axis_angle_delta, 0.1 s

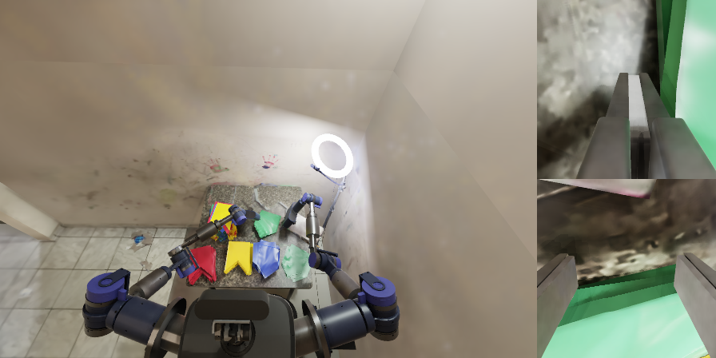R 580 -177 36, -10 38 -92, -93 28 22, 50. L 628 14 36, 31 -33 -89, -27 -93 25, 0. Camera -96 -66 1356, 63 -1 -78, 1 -100 2

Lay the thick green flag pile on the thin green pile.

right position: 0.0 0.0 0.0; gripper: 5.0
left position: 0.1 0.2 -0.1; rotation: -0.03 -0.63 0.78 0.3
